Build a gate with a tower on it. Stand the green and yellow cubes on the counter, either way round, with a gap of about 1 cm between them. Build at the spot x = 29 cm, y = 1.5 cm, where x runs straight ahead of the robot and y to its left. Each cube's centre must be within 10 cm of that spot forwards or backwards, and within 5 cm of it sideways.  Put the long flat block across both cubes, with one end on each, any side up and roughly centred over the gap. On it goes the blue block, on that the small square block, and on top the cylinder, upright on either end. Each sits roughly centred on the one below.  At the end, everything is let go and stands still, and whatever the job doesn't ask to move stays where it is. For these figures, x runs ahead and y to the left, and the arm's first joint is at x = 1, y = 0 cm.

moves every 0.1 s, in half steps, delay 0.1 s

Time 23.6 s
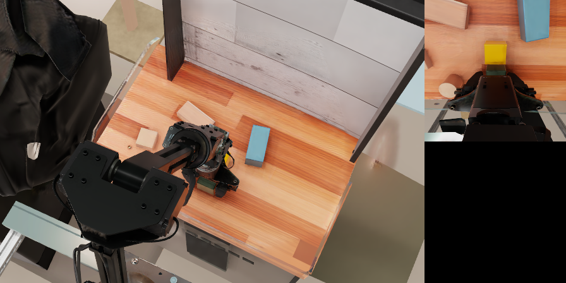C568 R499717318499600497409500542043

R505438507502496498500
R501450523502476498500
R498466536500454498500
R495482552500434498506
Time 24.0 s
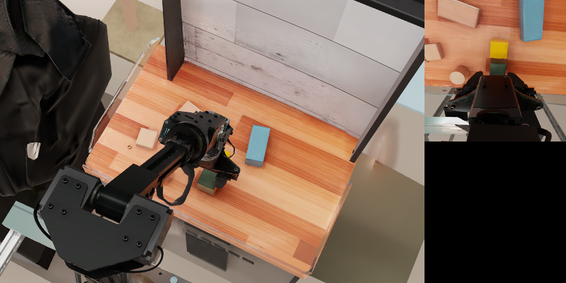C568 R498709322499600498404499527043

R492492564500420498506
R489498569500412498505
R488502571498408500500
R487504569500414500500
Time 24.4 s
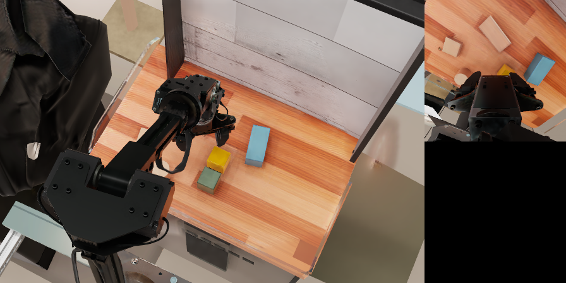C568 R496708338500600500409500458049

R485508566502422502500
R487520550500440502500
R493530541500454498500
R496530518500476500500
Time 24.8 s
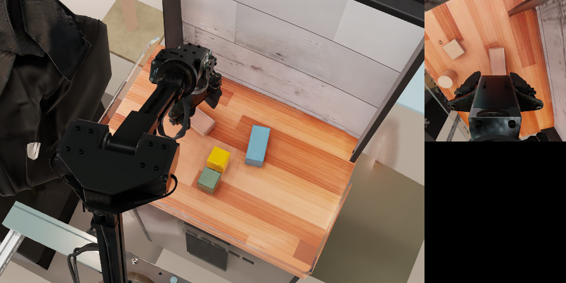C568 R495711346500600499433500426049

R498526502498492500500
R500514498
R502504502
hold
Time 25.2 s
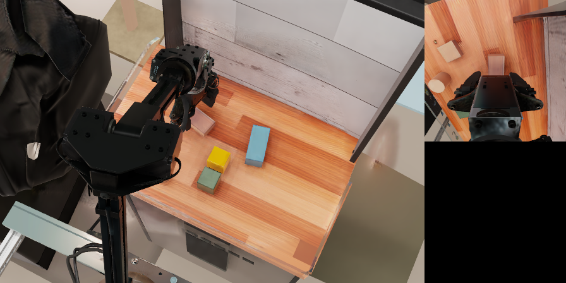C568 R494714347500600499435499424049

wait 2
R504508499
R507518497500502500500
R505526497
R505530497
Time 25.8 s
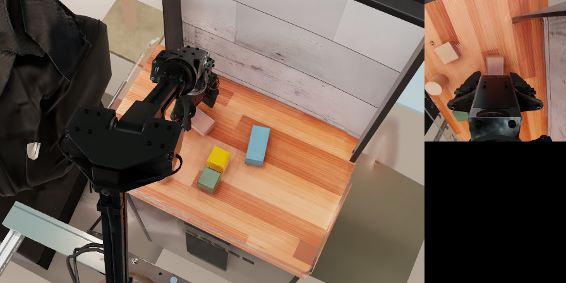C568 R495717348501600500435501424049

R503524497500500500490
R501516496498502502490
R500506498498502502471
R502502500500500500476
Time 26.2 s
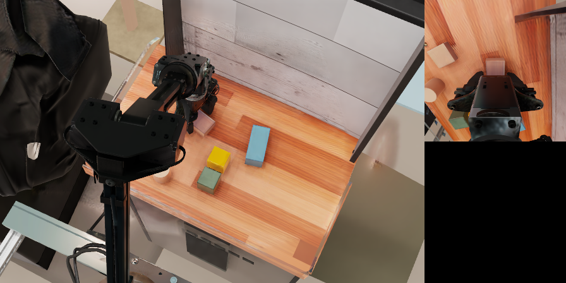C568 R495721347500600499435499424030

R502500500500500500486
R502500498500502500489
R504482491500516500489
R508466483502530500489
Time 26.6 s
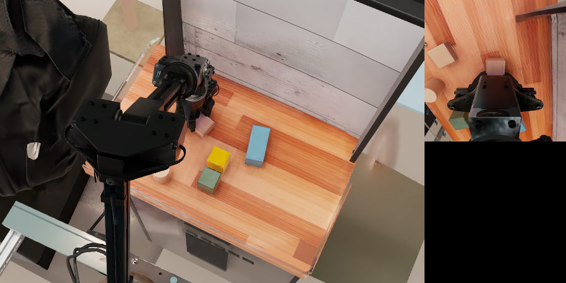C568 R494721347500600499433499426029

R512450464500552500490
R523430452500570498490
R527434444501584496490
R526444438503594497490
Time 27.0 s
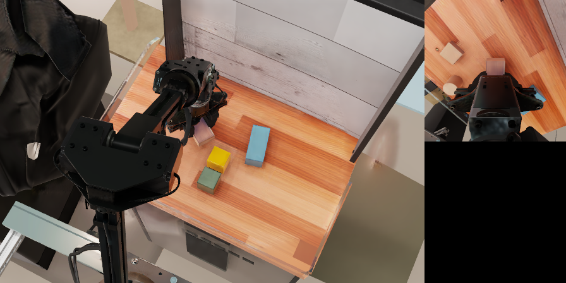C568 R497710338499600498406499466029

R526468438502590498490
R528484441503588497490
R521504449502572498490
R517514461503554497490
